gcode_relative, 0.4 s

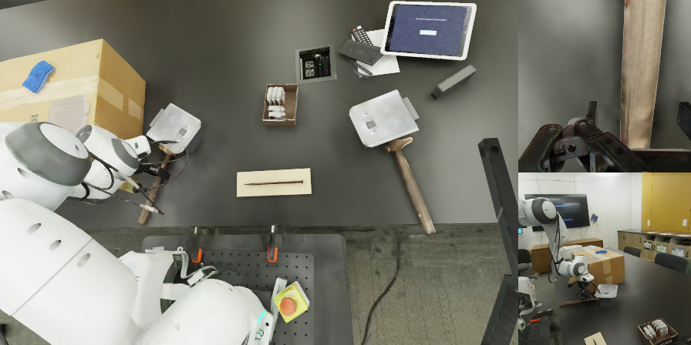R 422 375 20, -3 -10 -99, 29 95 -10, 77. Camera 147 -203 954, 28 20 -94, 3 -98 -20

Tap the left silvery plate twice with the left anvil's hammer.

G91 G1 X-0.2 Y-0.3 Z-0.3 A0.0 B0.0 C0.0 S76.3
